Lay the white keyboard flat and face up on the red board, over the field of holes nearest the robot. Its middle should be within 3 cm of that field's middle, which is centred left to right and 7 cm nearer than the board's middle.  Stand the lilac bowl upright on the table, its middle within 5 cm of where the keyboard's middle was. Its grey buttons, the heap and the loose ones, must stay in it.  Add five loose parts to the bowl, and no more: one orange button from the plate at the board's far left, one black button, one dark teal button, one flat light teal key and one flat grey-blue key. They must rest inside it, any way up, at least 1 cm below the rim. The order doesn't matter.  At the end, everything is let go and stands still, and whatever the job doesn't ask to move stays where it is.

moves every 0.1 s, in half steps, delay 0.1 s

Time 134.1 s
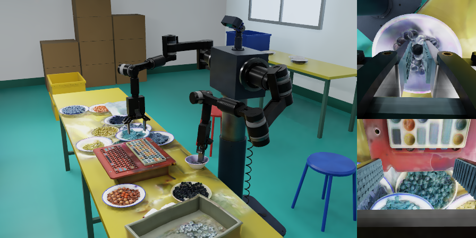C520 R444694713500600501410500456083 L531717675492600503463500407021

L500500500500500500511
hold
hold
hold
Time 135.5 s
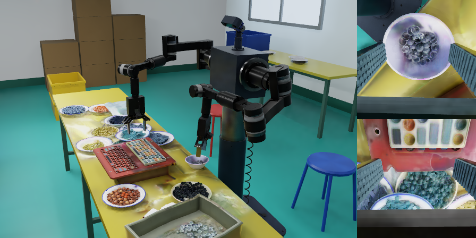C520 R444694713500600501410500456083 L531707675492600504463500407082

L498496499
hold
hold
L466498482501494503500
L376486430506478513500
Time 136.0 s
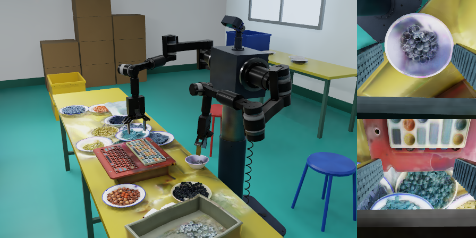C520 R444694713500600501410500456083 L529706674492600504464501407083

L284464361510460525500
L251434300512452532500
L281416286509454533500
L364432341504468525500
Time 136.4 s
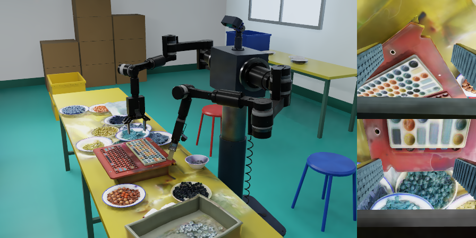C520 R444694713500600501410500456083 L478692633467594504497503400083

L450470433500488511500
L491494488
L500500500
hold
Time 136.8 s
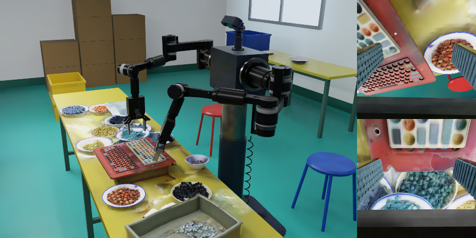C520 R444694713500600501410500456083 L474689628463593503500503400083

hold
L486510491501498503500
L451534464502492507500
L417562430500486511500
L407584405495484513500
L418592396493484513500
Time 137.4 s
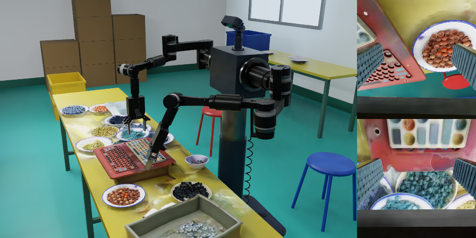C520 R444694713500600501410500456083 L458701614456590499509504400083

L442584407492488510500
L470556441494492506500
L490522480
L499504497
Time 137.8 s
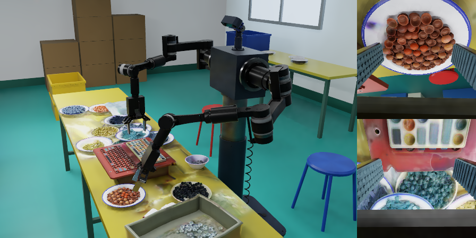C520 R444694713500600501410500456083 L451714601452588493515500401083

hold
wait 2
L495502496500496500500
L485508484501486498500
L475512474501474496500
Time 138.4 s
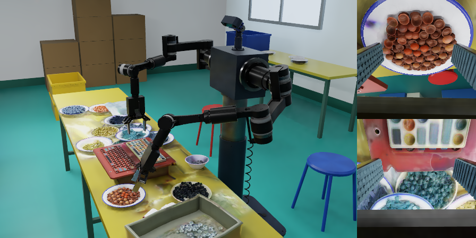C520 R444694713500600501410500456083 L449714599453588491520500402083

L470512470502466494500
L468510470502460494500
L473508473501458496500
L481506483501464498500
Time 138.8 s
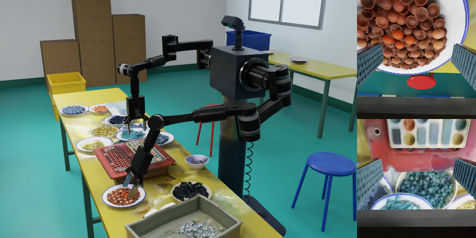C520 R444694713500600501410500456083 L443717592461590479549501413083

L490502488501470498500
L494500494500482500500
hold
hold
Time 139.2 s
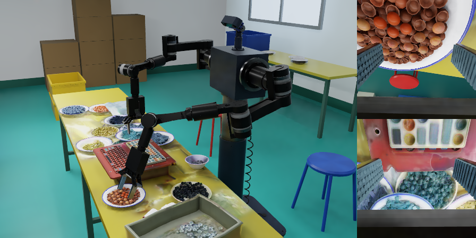C520 R444694713500600501410500456083 L441717590465590474561501421083

hold
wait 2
L500502500500500500460
L501502498500500500460
L501502496500500500460
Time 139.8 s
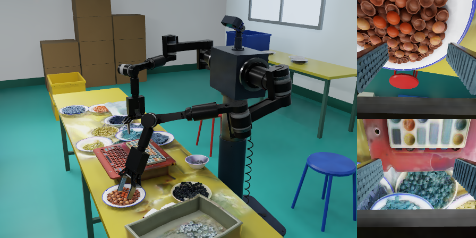C520 R444694713500600501410500456083 L441717590465590474561501421043

L501504498500500500470
L501506498500500500490
L501506498
L501504498
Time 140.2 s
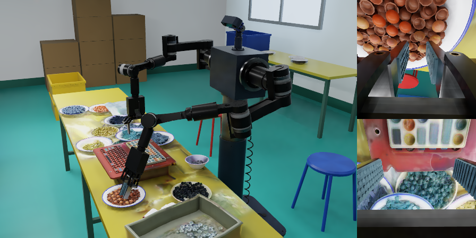C520 R444694713500600501410500456083 L441717589464590474561501421023

L500504500
L501506498
L501506498
L500506500
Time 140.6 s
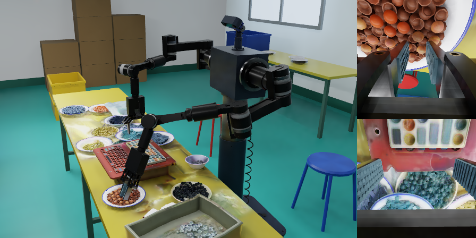C520 R444694713500600501410500456083 L441719589465590474561501421023

L500506500
hold
hold
hold
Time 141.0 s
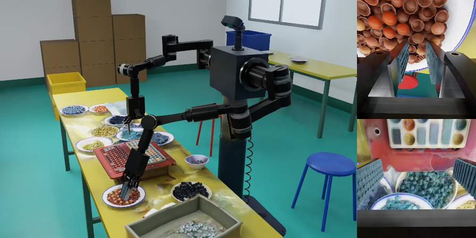C520 R444694713500600501410500456083 L441719589465590474561501421023

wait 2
L501506503
L504512501
L504508501
L502502501
L500502500500498500495
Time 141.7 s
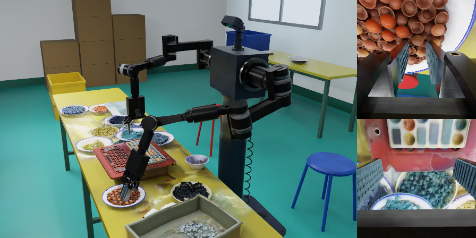C520 R444694713500600501410500456083 L441720589464589473561500421023

L500502500500498500495
L500502500500500500494
L500500500500500500494
L502500501501500498495
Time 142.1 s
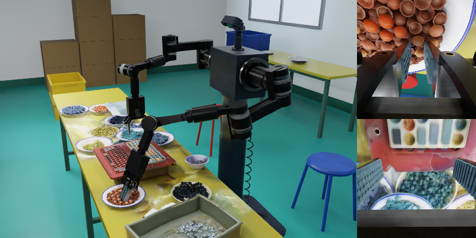C520 R444694713500600501410500456083 L441720588464589473561500421014

L501502503501500498495
L499500502500500500495
L500500500500500500495
L500500500500500500495
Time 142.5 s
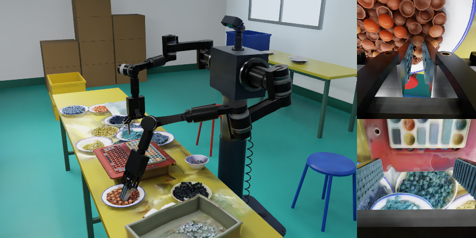C520 R444694713500600501410500456083 L441720588465589473561500421012

L500496500500500500507
L500492500
L500482500
L500474500
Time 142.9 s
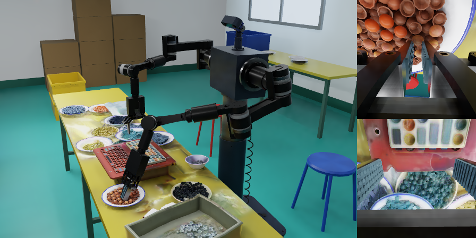C520 R444694713500600501410500456083 L442719590465590473561500421009

L501474498500500500507
L499472497
L499476497
L498486499500500500495
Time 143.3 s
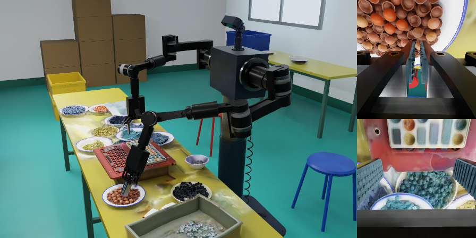C520 R444694713500600501410500456083 L442714590465590474561500421006

L500496500500498500495
hold
hold
hold
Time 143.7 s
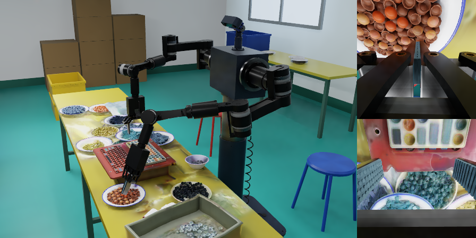C520 R444694713500600501410500456083 L442714590465590474562500421004

L499496497500500500540
L501494498500500500540
L500492500500500500540
L499492502500500500540
L500492500500500500540
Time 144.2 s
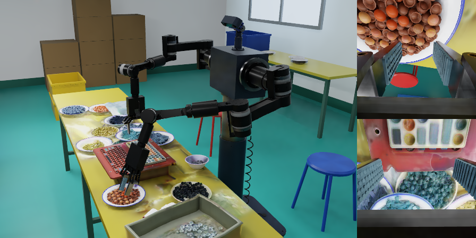C520 R444694713500600501410500456083 L442712590465590473561500421061

L500494500500500500531
L501494498499500502515
L500492500
L499496497
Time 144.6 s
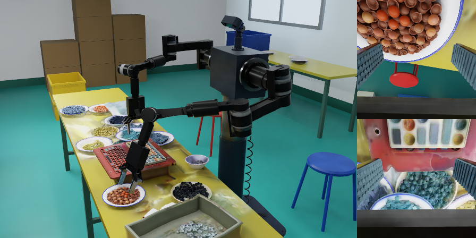C520 R444694713500600501410500456083 L442711590465590474561501421083

hold
hold
hold
hold
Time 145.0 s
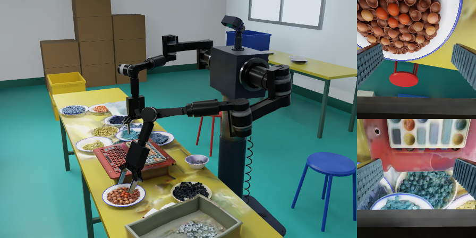C520 R444694713500600501410500456083 L442711589465590474561501421083

L500500500501502498500
L501504504501508496500
L498510506501514496500
L497514508501520496500
L497514509502524494500
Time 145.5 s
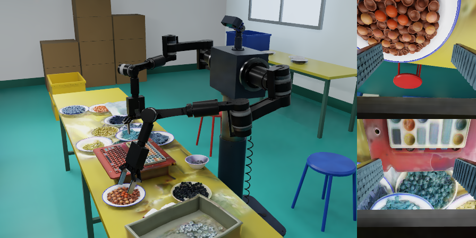C520 R444694713500600501410500456083 L441712591464591478551499414083

L495516509504528495500
L490516509505530498500
L488514509504532499500
L488510504502532501500
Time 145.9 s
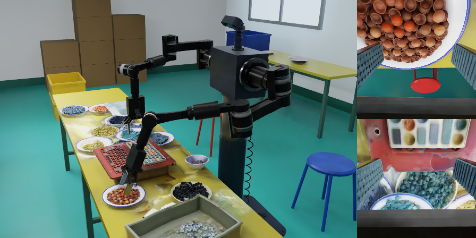C520 R444694713500600501410500456083 L439715593462592488530500405083

L487508502501530503500
L485506499501530504500
L486502497501526504500
L487500495501522504500
